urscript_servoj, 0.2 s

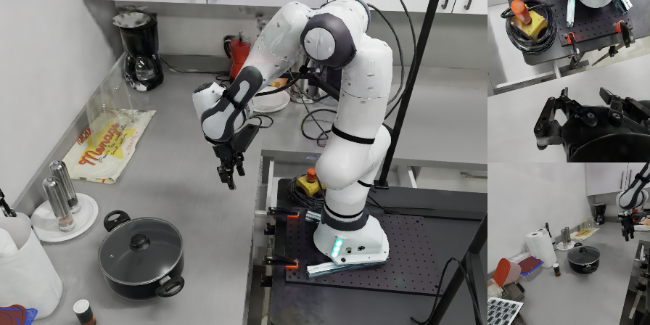R joints -37 2 12 -147 -1 130 -8, 321 -146 161, -32 15 -94, 27 96 6, 78. Camera 202 880 1108, 7 -76 -64, -100 -10 0
servoj([-0.6437, 0.0331, 0.2064, -2.5697, -0.0228, 2.2678, -0.1368])
rq_move(29)

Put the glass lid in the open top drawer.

servoj([-0.5955, 0.0460, 0.2460, -2.4063, 0.0615, 2.0500, 0.0415])
rq_move(30)
